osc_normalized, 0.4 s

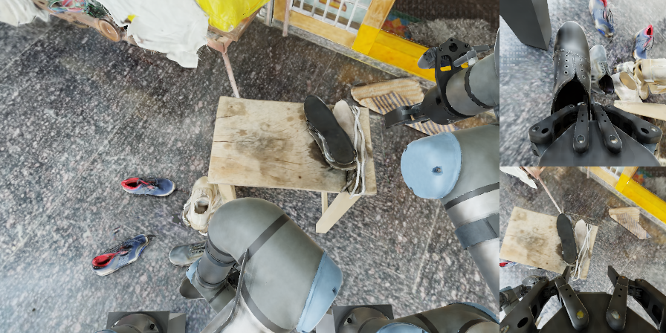R 465 -350 741, 29 4 -96, 15 -99 0, 77. L 187 74 170, 22 42 -88, 95 13 30, 7. Camera 134 7 1292, 39 -2 -92, -3 -100 1

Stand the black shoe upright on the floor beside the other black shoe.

[0.000, 0.000, 0.000, 0.000, 0.000, 0.000, -0.76, 0.020, -0.020, -0.307, 0.000, -0.001, -0.010, 1.00]
